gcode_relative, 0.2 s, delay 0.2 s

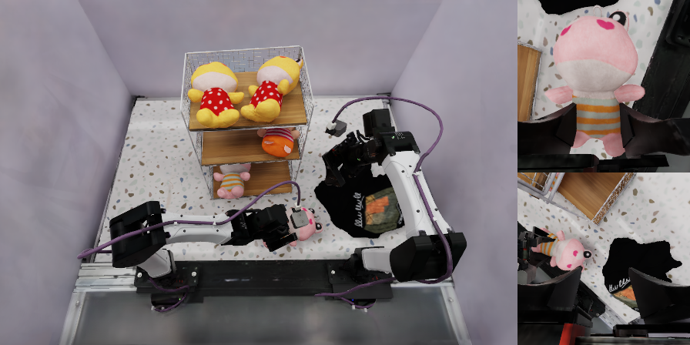R 259 -225 215, 31 48 -82, 68 -71 -16, 88. L 124 -57 65, 26 -62 -74, -94 -32 -7, 62. Camera -150 6 980, 47 0 -88, -1 -100 -1

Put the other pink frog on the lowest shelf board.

T1 G91 G1 X0.0 Y0.0 Z0.0 A0.0 B0.0 C0.0 S88.4
T2 G91 G1 X0.3 Y5.1 Z3.3 A-4.3 B-3.4 C5.9 S21.0
